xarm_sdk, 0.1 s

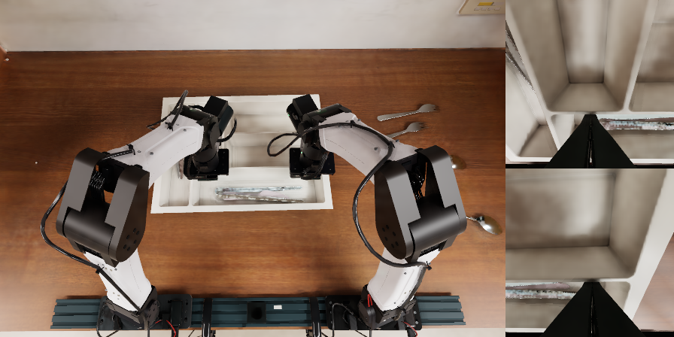R 317 -123 39, -2 -1 -100, -2 -100 1, 0. L 313 118 42, -2 0 -100, 2 -100 0, 0. Camera -5 10 813, 40 0 -91, 0 -100 0
right.set_servo_cartesian([316.7, -122.7, 38.9, 179.7, 1.1, -1.3])
right.set_gripper_position(0)
left.set_servo_cartesian([312.6, 118.0, 42.3, -180.0, 1.0, 1.2])
left.set_gripper_position(0)

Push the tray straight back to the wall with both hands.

right.set_servo_cartesian([376.6, -125.5, 35.7, 180.1, 0.6, 0.7])
left.set_servo_cartesian([377.8, 120.9, 38.2, -180.2, 1.0, 0.6])
